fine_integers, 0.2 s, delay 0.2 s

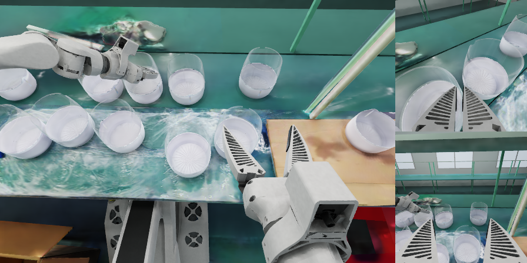R 122 -343 413, 94 -2 -35, -2 -100 -2, 119. L 539 -60 143, 52 -45 -73, -65 -76 1, 13. Base. Camera -47 -223 747, 46 -1 -89, -3 -100 -1
12193,-34259,41332,-25834,470,-17863,11874,53927,-6028,14322,25358,-9257,9999,1337,0,0,0

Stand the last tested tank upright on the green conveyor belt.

12178,-34263,41339,-25823,467,-17879,11874,53839,-6121,14203,25345,-9257,9976,5204,-1,-10,-7
